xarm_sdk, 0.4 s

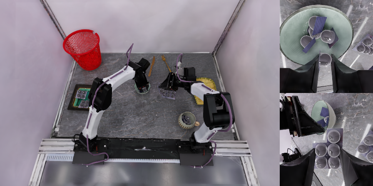R 355 -131 114, 42 76 -49, 22 -61 -76, 50. L 366 -15 63, 18 -18 -97, 28 -93 23, 22. Camera -170 -23 956, 49 4 -87, 2 -100 -4
right.set_servo_cartesian([354.7, -130.9, 114.0, -122.6, -25.1, -14.0])
right.set_gripper_position(494)
left.set_servo_cartesian([366.2, -14.8, 63.0, 166.6, -6.7, 18.2])
left.set_gripper_position(218)

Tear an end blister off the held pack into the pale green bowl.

right.set_gripper_position(429)
left.set_servo_cartesian([375.6, -12.7, 66.5, 165.8, -9.0, 17.8])
left.set_gripper_position(166)
